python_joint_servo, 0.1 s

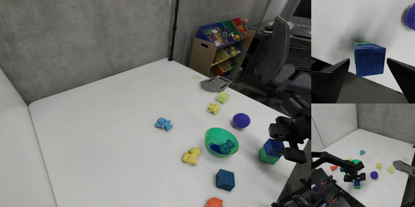R joints -27 117 64 -27 3 -59, 334 -177 105, 14 -12 -98, 53 -83 17, 73. Camera 397 470 644, 57 -51 -65, -65 -76 3
arm.servo_j([-0.464, 2.040, 1.123, -0.476, 0.047, -1.038])
arm.gripper.move(0.073)

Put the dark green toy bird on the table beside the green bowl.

arm.servo_j([-0.464, 2.004, 1.141, -0.528, 0.047, -1.039])
arm.gripper.move(0.074)
